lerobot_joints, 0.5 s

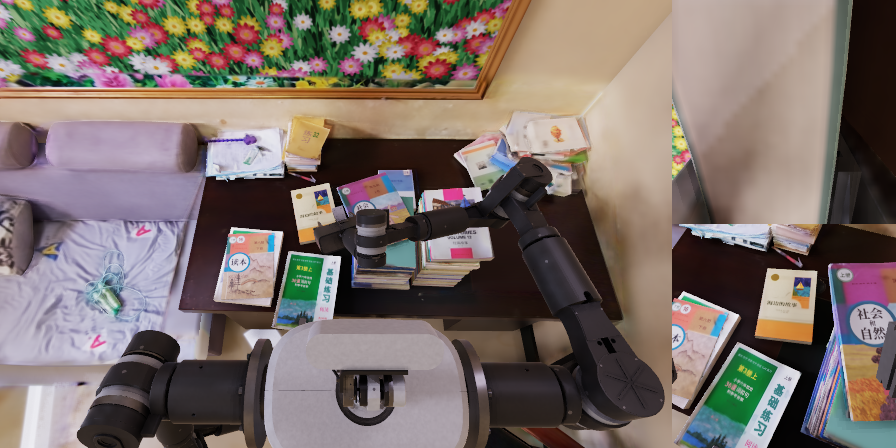R joints -10 100 17 -104 41 105 78, 409 51 471, 63 25 -74, 34 -94 -3, 80. L joints -58 -86 143 -60 141 75 -50, 229 170 18, 99 -14 0, 0 0 -100, 20. Camera -7 40 1342, 43 1 -91, 1 -100 -1
{"right_j1.pos": -9.5, "right_j2.pos": 99.7, "right_j3.pos": 17.5, "right_j4.pos": -104.2, "right_j5.pos": 40.9, "right_j6.pos": 104.8, "right_j7.pos": 78.0, "right_grip.pos": 100, "left_j1.pos": -58.3, "left_j2.pos": -86.2, "left_j3.pos": 142.8, "left_j4.pos": -60.0, "left_j5.pos": 141.2, "left_j6.pos": 75.2, "left_j7.pos": -49.6, "left_grip.pos": 25}

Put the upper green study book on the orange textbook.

{"right_j1.pos": -9.5, "right_j2.pos": 99.7, "right_j3.pos": 17.5, "right_j4.pos": -104.2, "right_j5.pos": 40.9, "right_j6.pos": 104.8, "right_j7.pos": 78.0, "right_grip.pos": 100, "left_j1.pos": -55.7, "left_j2.pos": -83.4, "left_j3.pos": 144.1, "left_j4.pos": -68.4, "left_j5.pos": 141.2, "left_j6.pos": 74.1, "left_j7.pos": -46.0, "left_grip.pos": 0}
